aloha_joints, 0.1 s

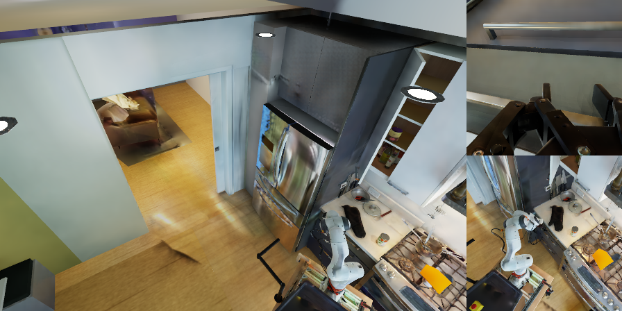R joints 47 58 -27 -103 -33 153 89, 608 136 -96, 29 -52 -80, 51 79 -33, 50. Camera -1034 161 2027, 58 49 -65, 65 -76 0
[0.820, 1.015, -0.469, -1.797, -0.579, 2.675, 1.552, 0.57]

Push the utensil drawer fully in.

[0.882, 0.930, -0.490, -1.896, -0.599, 2.663, 1.565, 0.57]
